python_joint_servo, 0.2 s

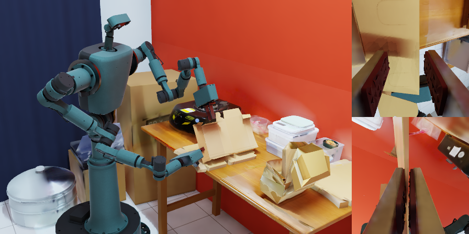R joints 141 -120 123 53 57 -71 -130, 510 -30 77, 41 91 11, -77 40 -49, 2. L joints -141 -115 131 -91 -5 106 -100, 530 57 215, 39 -32 -86, 65 -57 50, 26. Camera 962 -1614 843, -32 88 -34, 94 34 0
right.servo_j([2.461, -2.098, 2.141, 0.926, 0.991, -1.242, -2.278])
right.gripper.move(0.002)
left.servo_j([-2.457, -2.006, 2.285, -1.597, -0.093, 1.845, -1.749])
left.gripper.move(0.026)

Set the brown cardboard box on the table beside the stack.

right.gripper.move(0.000)
left.servo_j([-2.466, -2.000, 2.268, -1.631, -0.103, 1.883, -1.751])
